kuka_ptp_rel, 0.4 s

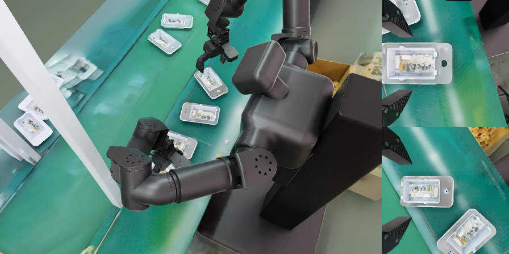R joints 22 -145 8 -128 -8 -12 32, 331 -314 118, 5 -3 -100, 53 85 0, 107. L joints -122 45 -146 -121 -22 -32 -48, 284 216 47, -5 2 -100, 28 96 0, 108. Camera -8 586 1219, 23 -45 -86, -90 -44 -1

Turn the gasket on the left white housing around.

R: GRIP(107.4)
L: PTP_REL {A1 1.91, A2 -0.67, A3 -0.01, A4 0.87, A5 -1.27, A6 1.02, A7 0.82}
